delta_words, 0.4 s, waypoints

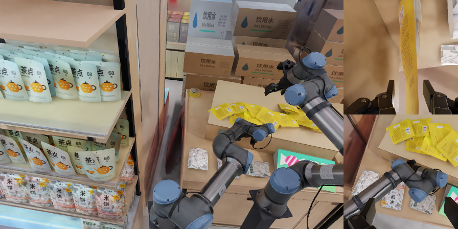R 569 630 962, -8 87 49, 99 1 15, 87. L 519 1190 1206, -69 63 35, -44 2 -90, 40. Camera 1165, 3 64 77, 100 -5 0

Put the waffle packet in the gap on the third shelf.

L down 8 near 1 tipaway 0 open 1
